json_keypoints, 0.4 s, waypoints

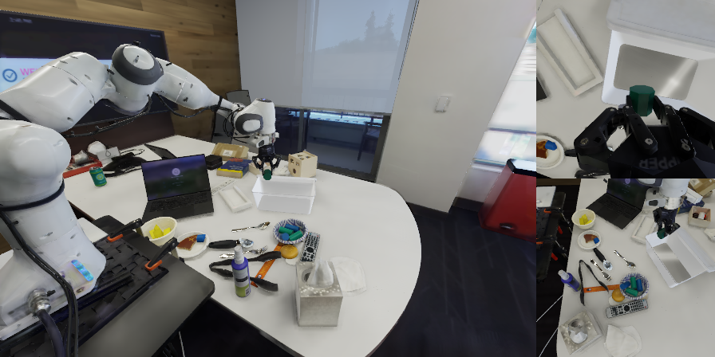R 739 -125 204, 12 5 -99, 52 -85 2, 38. Camera -55 -627 654, 75 47 -46, 52 -85 -2
{"arm": {"points": [725.2, -130.8, 323.3, 723.7, -100.0, 203.8, 754.3, -149.7, 204.8]}}

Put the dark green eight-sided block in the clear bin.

{"arm": {"points": [755.8, -142.0, 255.6, 766.2, -123.6, 137.1, 773.7, -142.1, 136.6]}}
